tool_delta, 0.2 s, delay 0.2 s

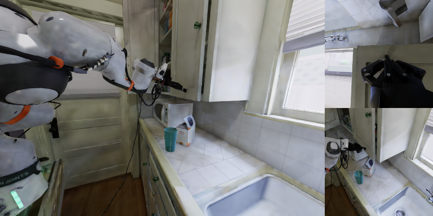R 145 15 681, 89 43 13, -14 -1 99, 0. Camera 415, 0 19 98, 100 -1 0

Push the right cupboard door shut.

R496500522500501499501
